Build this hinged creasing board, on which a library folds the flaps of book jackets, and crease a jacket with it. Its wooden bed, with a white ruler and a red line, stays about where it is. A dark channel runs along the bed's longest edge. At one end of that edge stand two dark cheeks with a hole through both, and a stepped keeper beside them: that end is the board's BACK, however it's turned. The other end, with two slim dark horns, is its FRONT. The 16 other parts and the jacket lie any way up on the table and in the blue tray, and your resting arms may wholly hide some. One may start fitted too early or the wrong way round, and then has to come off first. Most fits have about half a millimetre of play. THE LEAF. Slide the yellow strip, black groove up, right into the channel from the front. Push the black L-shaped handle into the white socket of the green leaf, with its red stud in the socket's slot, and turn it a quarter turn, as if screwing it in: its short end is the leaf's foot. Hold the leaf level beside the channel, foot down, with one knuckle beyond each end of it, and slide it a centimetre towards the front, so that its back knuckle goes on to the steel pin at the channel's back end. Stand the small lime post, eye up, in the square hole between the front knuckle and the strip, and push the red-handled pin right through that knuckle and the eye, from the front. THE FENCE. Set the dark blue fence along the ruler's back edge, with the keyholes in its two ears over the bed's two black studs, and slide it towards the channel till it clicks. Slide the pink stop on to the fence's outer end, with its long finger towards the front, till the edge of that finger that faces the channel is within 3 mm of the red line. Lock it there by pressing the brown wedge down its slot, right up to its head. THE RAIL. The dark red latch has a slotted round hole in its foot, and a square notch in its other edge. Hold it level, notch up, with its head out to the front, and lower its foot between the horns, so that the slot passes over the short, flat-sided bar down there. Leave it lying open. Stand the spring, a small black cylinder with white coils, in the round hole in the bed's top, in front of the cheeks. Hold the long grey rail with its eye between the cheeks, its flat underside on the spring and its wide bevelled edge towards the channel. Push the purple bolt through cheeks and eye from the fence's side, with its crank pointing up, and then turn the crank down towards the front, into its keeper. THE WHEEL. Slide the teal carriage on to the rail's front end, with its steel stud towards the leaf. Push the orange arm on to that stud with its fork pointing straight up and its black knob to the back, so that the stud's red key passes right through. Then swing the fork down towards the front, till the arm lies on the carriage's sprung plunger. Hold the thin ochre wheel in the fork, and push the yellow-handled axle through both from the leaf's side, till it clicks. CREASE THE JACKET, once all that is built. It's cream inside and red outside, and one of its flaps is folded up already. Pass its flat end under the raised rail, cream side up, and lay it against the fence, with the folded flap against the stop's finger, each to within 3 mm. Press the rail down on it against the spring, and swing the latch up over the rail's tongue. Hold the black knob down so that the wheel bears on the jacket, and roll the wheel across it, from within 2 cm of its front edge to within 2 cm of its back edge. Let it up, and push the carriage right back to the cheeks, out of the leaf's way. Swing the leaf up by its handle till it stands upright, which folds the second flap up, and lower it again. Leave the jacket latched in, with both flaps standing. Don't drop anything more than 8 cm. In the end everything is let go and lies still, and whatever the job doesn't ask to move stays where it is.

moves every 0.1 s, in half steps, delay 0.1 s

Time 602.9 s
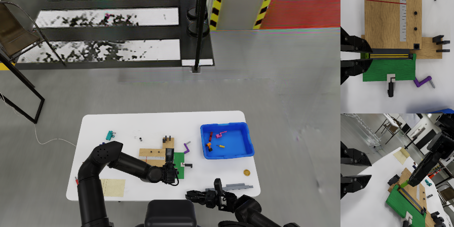C561 R517816297409537520540558571020e614734235 L495811328502597526600499497014e421703312

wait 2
L500504500
L502506499
L500512497
L499516498
L497520500
L499522498e495524496
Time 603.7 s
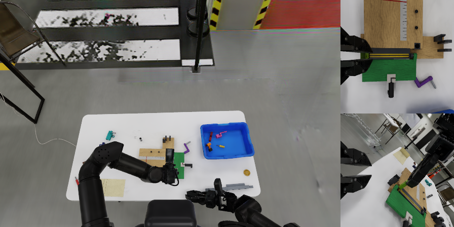C561 R517816297409537520540558571020e614734235 L495813328502597526600498497014e421705312

L499524498e494528495
L498526497
L495526494
L500500500500500500490
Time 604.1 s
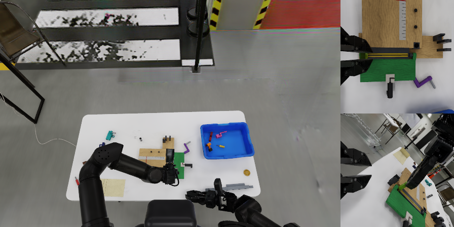C561 R517816297409537520540558571020e614734235 L495815329503596527600498497014e421707312

L500500500
L500498500
L498498497
L499496498
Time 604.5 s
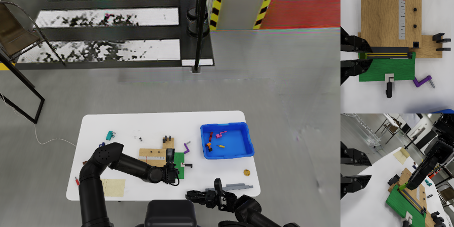C561 R517816297409537520540558571020e614734235 L496814329502596527600498497014e421707312

hold
hold
L500492500
L499486498
L500484500
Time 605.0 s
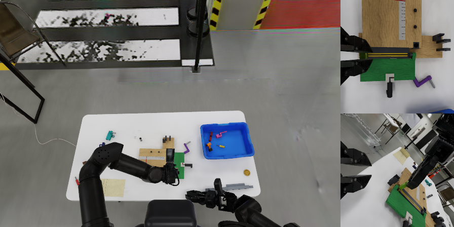C561 R517816297409537520540558571020e614734235 L496813329502596527600498497014e421707312

L500486500
L500492500
hold
hold
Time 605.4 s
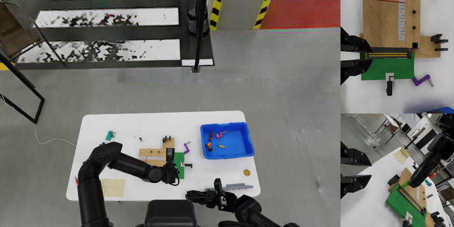C561 R517816297409537520540558571020e614734235 L496811329502596527600498497014e420706312

hold
L496502498506498498490
L495504496512496496490
L493508490509498498490
L494508489
